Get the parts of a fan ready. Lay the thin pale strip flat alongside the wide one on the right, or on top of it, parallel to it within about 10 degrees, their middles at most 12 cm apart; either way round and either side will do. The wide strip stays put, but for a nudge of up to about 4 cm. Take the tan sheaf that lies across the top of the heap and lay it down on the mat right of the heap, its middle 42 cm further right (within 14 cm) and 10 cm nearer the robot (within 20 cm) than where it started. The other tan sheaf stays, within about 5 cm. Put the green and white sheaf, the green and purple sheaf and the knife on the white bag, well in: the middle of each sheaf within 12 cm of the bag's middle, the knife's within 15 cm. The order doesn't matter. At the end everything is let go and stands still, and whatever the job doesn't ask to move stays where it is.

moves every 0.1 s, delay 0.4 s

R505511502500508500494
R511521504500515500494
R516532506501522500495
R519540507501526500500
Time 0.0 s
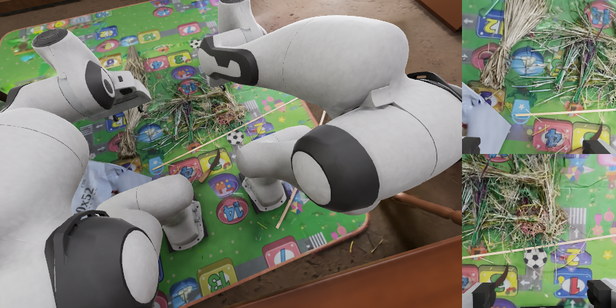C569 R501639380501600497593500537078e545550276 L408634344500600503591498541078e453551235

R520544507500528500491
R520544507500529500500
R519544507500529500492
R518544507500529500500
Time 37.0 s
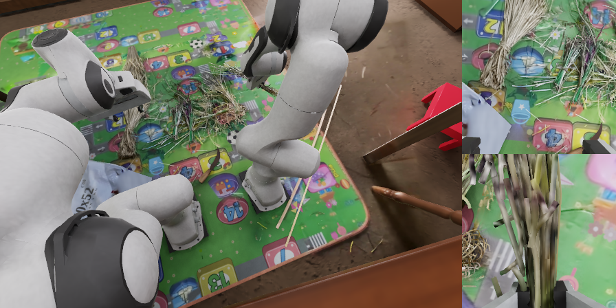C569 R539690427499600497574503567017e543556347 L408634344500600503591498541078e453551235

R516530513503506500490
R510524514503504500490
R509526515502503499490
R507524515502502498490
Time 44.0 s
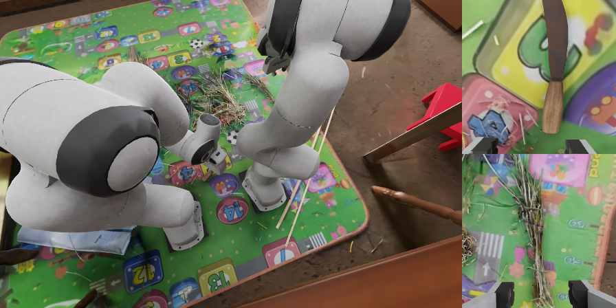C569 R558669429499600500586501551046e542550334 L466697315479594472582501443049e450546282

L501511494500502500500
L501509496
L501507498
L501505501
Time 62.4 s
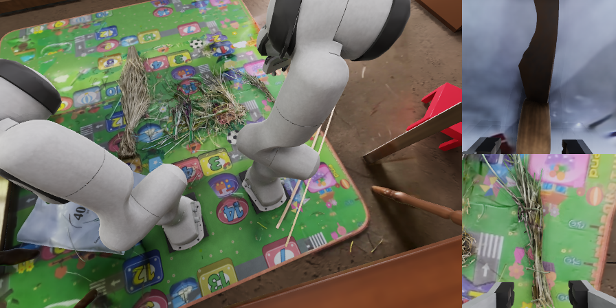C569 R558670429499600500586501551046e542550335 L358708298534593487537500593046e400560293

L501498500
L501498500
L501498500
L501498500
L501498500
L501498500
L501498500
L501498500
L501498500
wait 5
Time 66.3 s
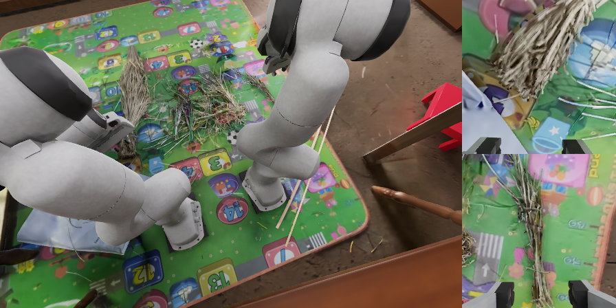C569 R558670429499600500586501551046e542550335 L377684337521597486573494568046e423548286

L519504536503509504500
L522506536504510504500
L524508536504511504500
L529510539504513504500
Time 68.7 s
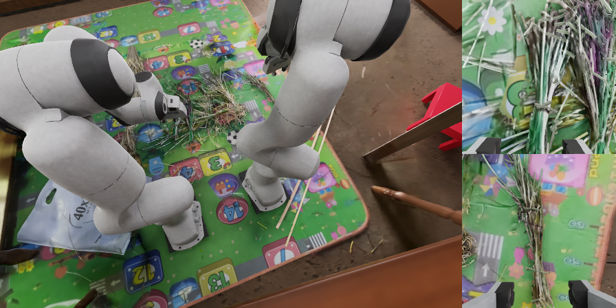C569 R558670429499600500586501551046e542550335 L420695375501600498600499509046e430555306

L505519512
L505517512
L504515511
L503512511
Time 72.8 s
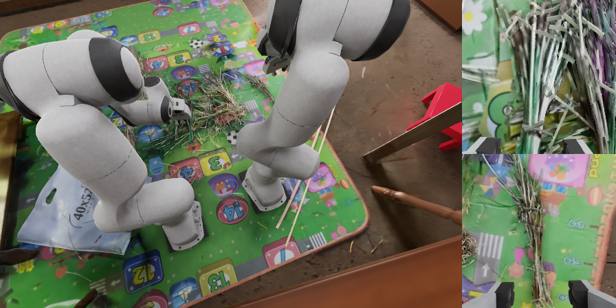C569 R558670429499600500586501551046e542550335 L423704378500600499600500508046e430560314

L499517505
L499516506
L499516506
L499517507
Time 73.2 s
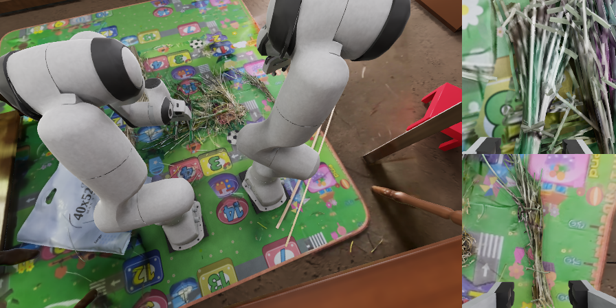C569 R558670429499600500586501551046e542550335 L423706378501600499600500508046e429561315

L499516508
L499517508
L499517509
L499517509
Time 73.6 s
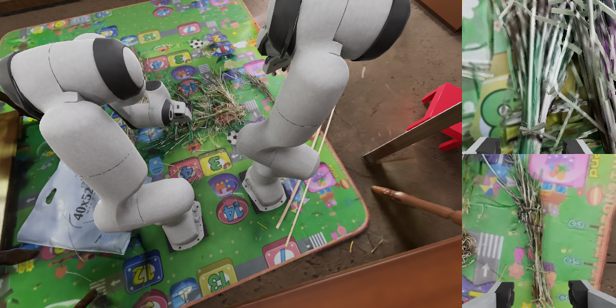C569 R558670429499600500586501551046e542550335 L423708377501600499600499508046e429562317

L499517510
L499515510
L500513510
L500511510
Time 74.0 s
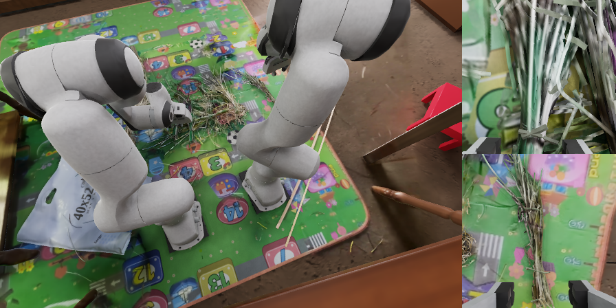C569 R558670429499600500586501551046e542550335 L423710377501600499600499508046e428564318

L500510509
L500509509
L500509509
L500509508
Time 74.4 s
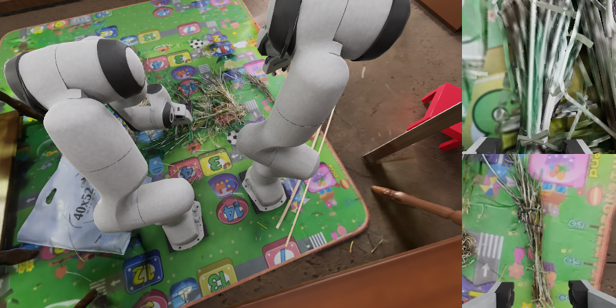C569 R558670429499600500586501551046e542550335 L423711377501600499600499508046e428565320

L501507506
L501504503
hold
hold
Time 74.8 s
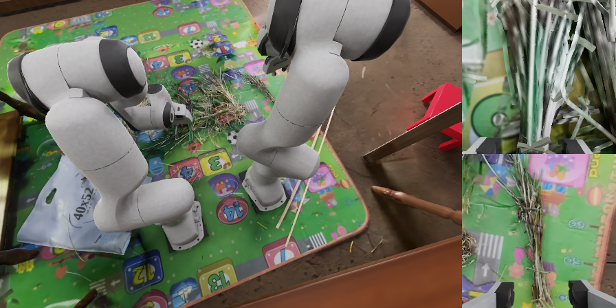C569 R558670429499600500586501551046e542550335 L423712378501600499600499508046e428566321

L499497499
L499497499
L500497499
L500497499
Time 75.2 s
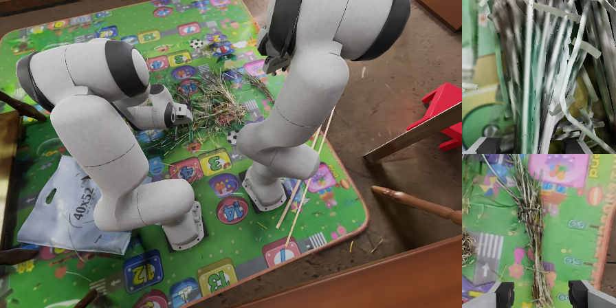C569 R558670429499600500586501551046e542550335 L423714379500600499600500508046e428567323

L500497499
L500497499
L500497499
L500498499
L500498498
L500499498
L500499497
L500500497
L500500497
L500500497
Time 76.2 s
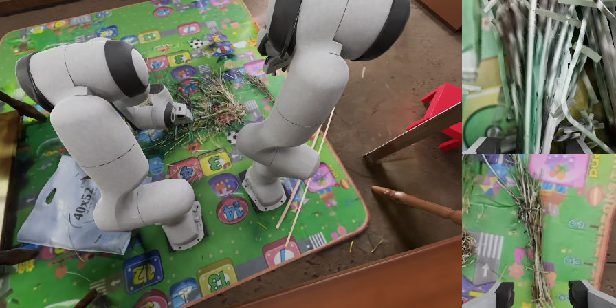C569 R558670429499600500586501551046e542550335 L423714380500600500600500508046e428567322

hold
L500499499500501500460
L500499500500501500460
L500499500500501500469
L500500500500500500483
L500500500500500500483
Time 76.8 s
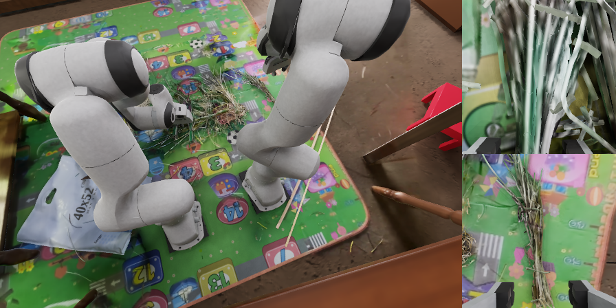C569 R558670429499600500586501551046e542550335 L423714379500600499600500508038e428567322

L500500500500500500483
hold
hold
hold
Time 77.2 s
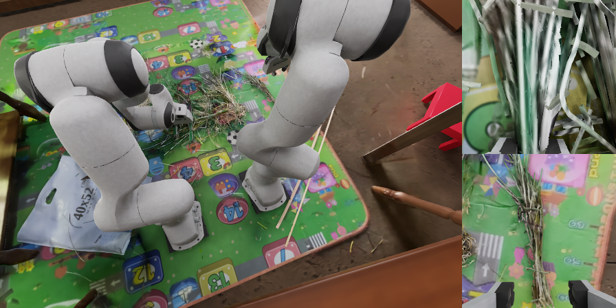C569 R558670429499600500586501551046e542550335 L423714379500600499600500508018e429566322

hold
L499483500
L498466499
L496444497
L495427494
L482428481500496500490
L470435468500492499490
L463457459500489499490
L462476457500489498490
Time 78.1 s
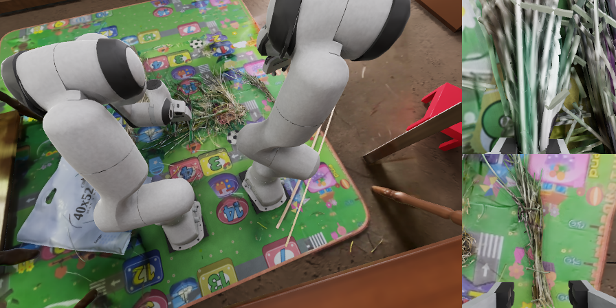C569 R558670429499600500586501551046e542550335 L422706380500600500600500508018e429562316

L465490459500489498490
L476497470500492498490
L476498474500492499490
L474497475501492499490
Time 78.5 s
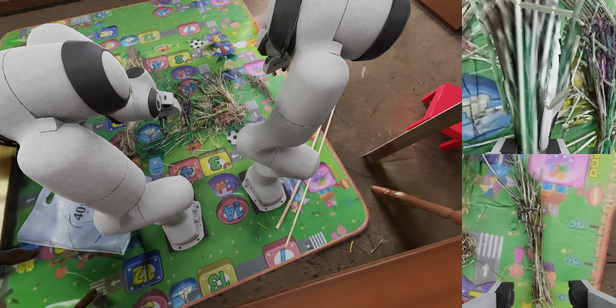C569 R558670429499600500586501551046e542550335 L413688373499600500599501516018e431552300

L469496473501491499490
L474496478501492499490
L472496477502492499490
L471495476502491499490
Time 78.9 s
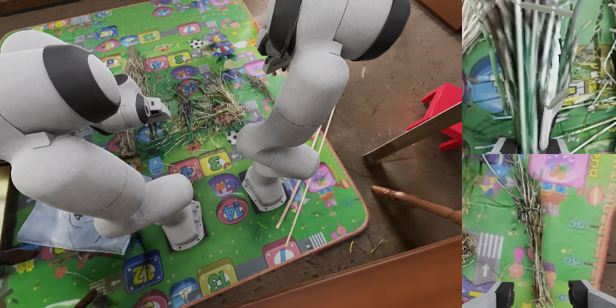C569 R558670429499600500586501551046e542550335 L403687363499600499596501526018e430549293

L468496472502490499490
L474496477502493499490
L473496476502492499490
L473496474502492500490
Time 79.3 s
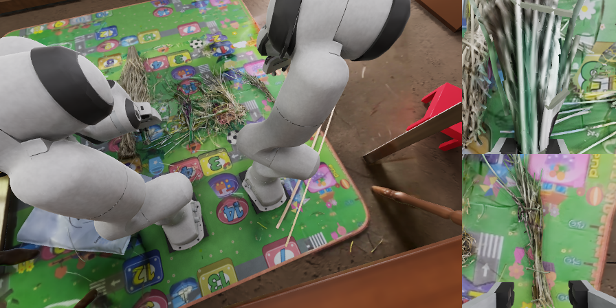C569 R558670429499600500586501551046e542550335 L394686355499600498594501535018e429548289

L469497471502490500490
L475497476502492500490
L475497474502492500490
L474498472502492500490
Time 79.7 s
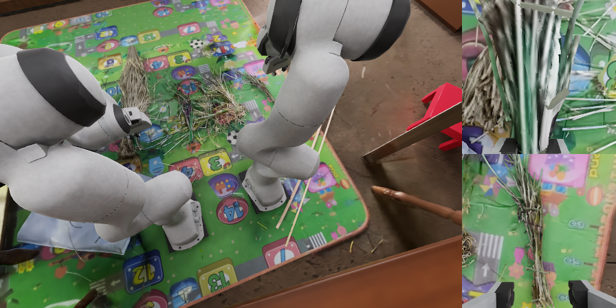C569 R558670429499600500586501551046e542550335 L385685347500600498590501544018e427547286

L471498468502491500490
L476498474502493500490
L476498472502492500490
L476498470502492501490
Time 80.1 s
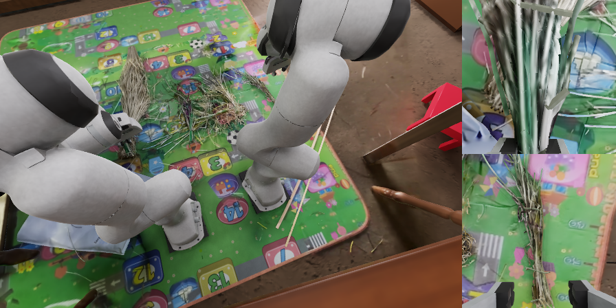C569 R558670429499600500586501551046e542550335 L377685339500600498585501553018e426547283

L473499466502491501490
L477499472502493501490
L477499470502493501490
L477499468502493501490
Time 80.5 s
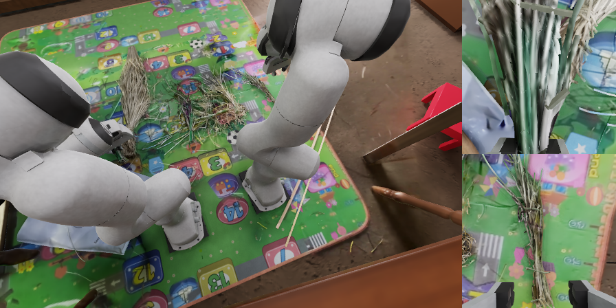C569 R558670429499600500586501551046e542550335 L369685330501600498580501560018e425547280

L475500464502492501490
L479500470502494501490
L479500469502493501490
L479501467502493501490
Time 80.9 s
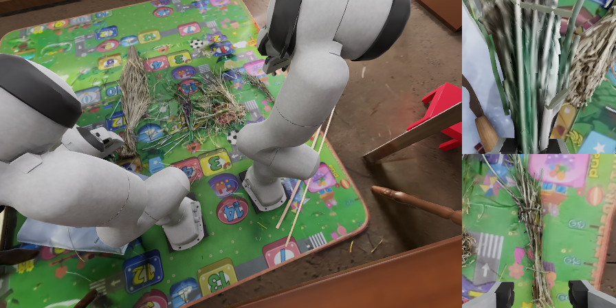C569 R558670429499600500586501551046e542550335 L363685320501600498574500567018e424547278

L478502462502492501490
L481502469502493501490
L481503467501493502490
L480504466501493502490
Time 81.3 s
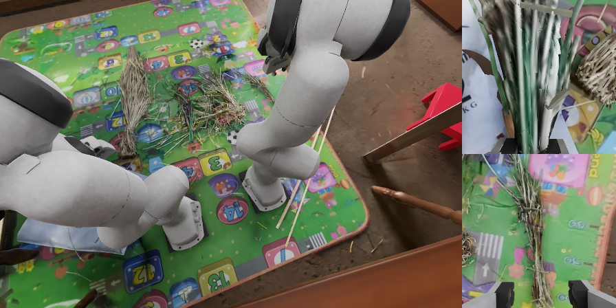C569 R558670429499600500586501551046e542550335 L357685310501600498568500573018e422547276

L478505461501492502490
L481505467501493501490
L480506465500493501490
L477507464500493501490
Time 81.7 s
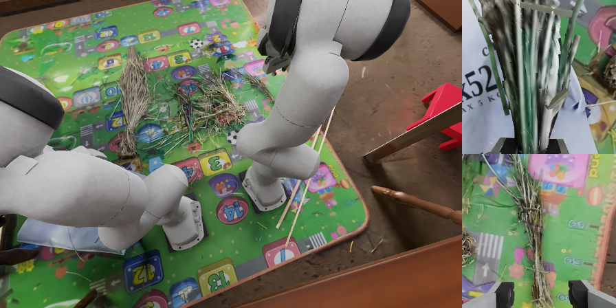C569 R558670429499600500586501551046e542550335 L352685299501600499562500579018e421547274

L474507459500492501490
L475507466500493501490
L474508464499493501490
L473509463499492501490
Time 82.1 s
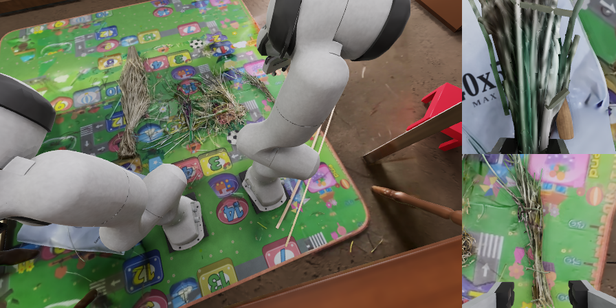C569 R558670429499600500586501551046e542550335 L348685288501600500555499583018e420547272

L471510459499492501490
L474509465499494501490
L475518467499494501490
L475526468499494501490
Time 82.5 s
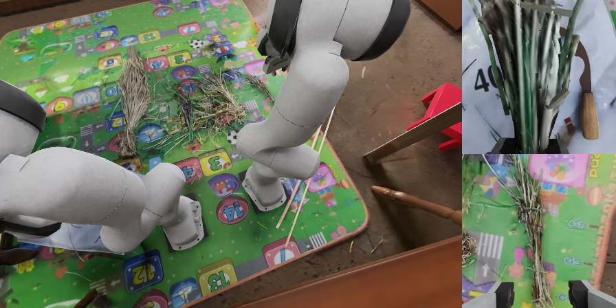C569 R558670429499600500586501551046e542550335 L344686278501600501548499588018e417547271

L478527474498496501490
L480534480498498501490
L482535486
L483535491
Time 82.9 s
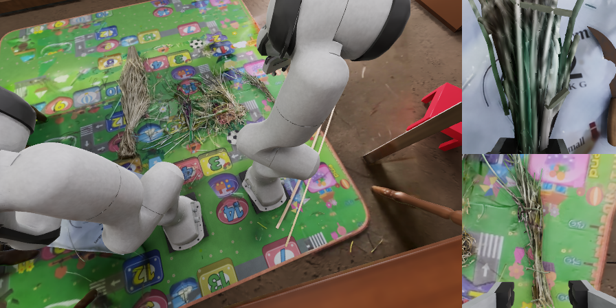C569 R558670429499600500586501551046e542550335 L340688268501600502540498592018e413549272

L485531492498500500490
L486528493
L486524495
L486521496
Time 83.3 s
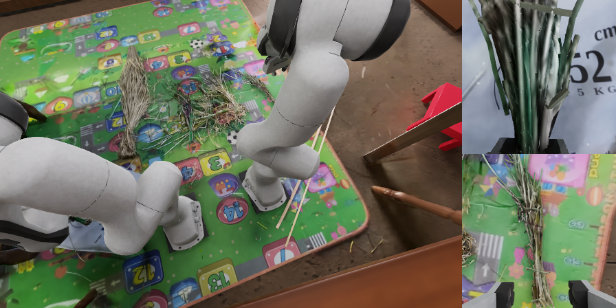C569 R558670429499600500586501551046e542550335 L338695262501600501537498593018e404553274

L487519496
L488518496
L489517496
L489517497
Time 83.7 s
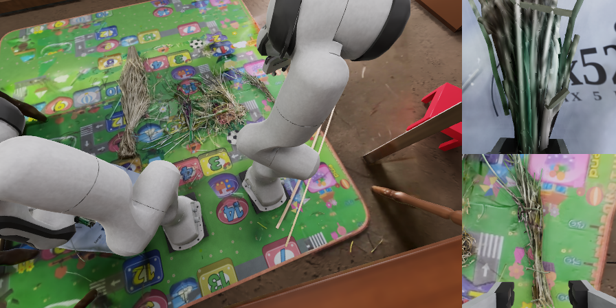C569 R558670429499600500586501551046e542550335 L337701260502600500536499593018e398557276

L489515498
L489512498
L490510498
L490508499
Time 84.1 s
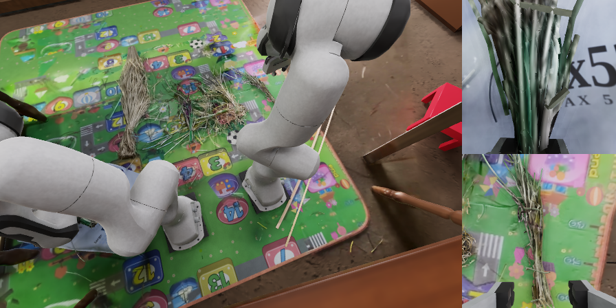C569 R558670429499600500586501551046e542550335 L336704260502600500536499593018e394559276

L490508499
L490507499500500502526
L492507499500500502526
L495506499500500501524
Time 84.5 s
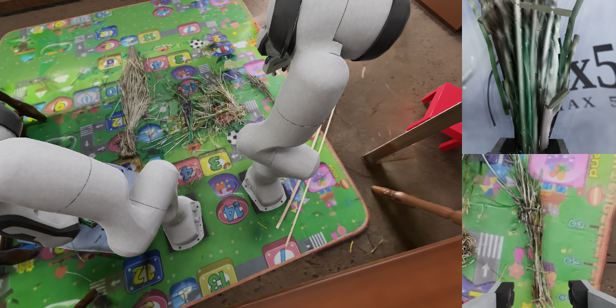C569 R558670429499600500586501551046e542550335 L336706259502600500536499593018e393560276

L497504499
hold
hold
L501498500
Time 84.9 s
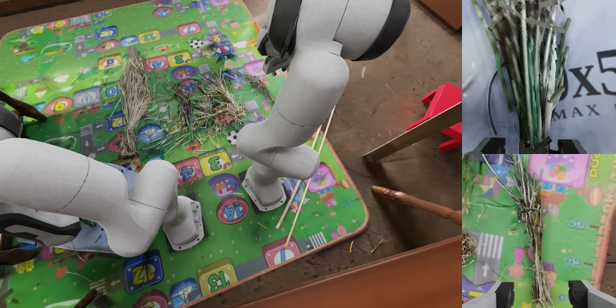C569 R558670429499600500586501551046e542550335 L334707259500600500536500593042e391561276

L501498501
L501498501
L501498501
L501498500
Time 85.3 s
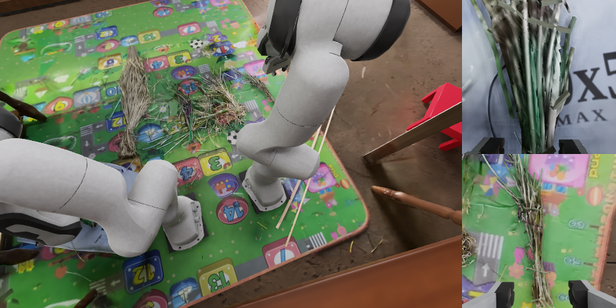C569 R558670429499600500586501551046e542550335 L333708259500600500536500593041e390562276

L501498500
L501498500
L502498500
L502498500
L501498500
L502498501
L502498501
L502499501
L502499500
L502500500
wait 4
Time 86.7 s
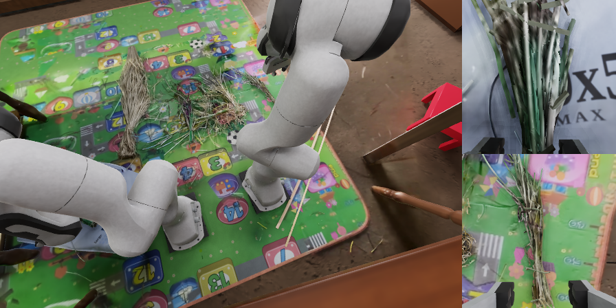C569 R558670429499600500586501551046e542550335 L333708259500600500536500593041e390562276

hold
L500483500500501500500
L499466500500502500500
L504450512500505500500
L510439526500506499500
L518451541501507499500
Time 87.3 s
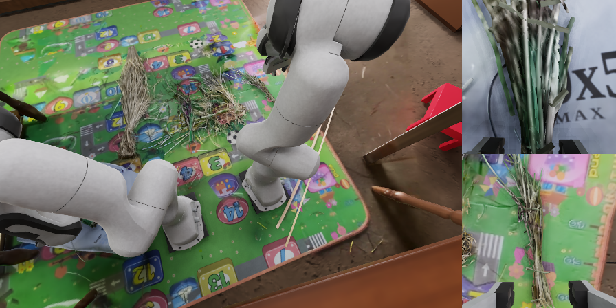C569 R558670429499600500586501551046e542550335 L333708259500600500536500593041e391561276

L524466549501506499500
L527482550501506499500
L522492535499504498500
L520495533499503498500
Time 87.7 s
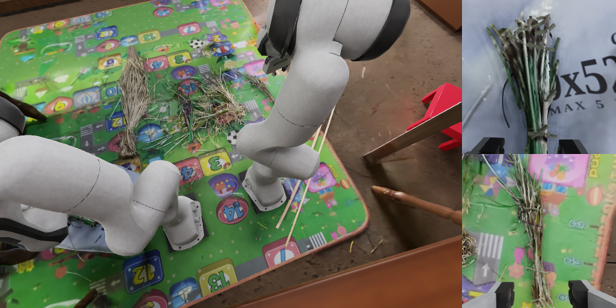C569 R558670429499600500586501551046e542550335 L332696261499600499542501591041e400555276

L518495534499504499500
L518494539499504499500
L514495532499503499500
L515495535499503500500
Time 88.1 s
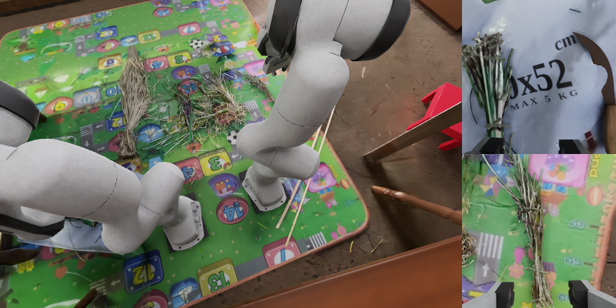C569 R558670429499600500586501551046e542550335 L339689275499600501549499587041e411550275

L516495537499504499500
L518495542499505499500
L515495534499504499500
L516495535499504499500
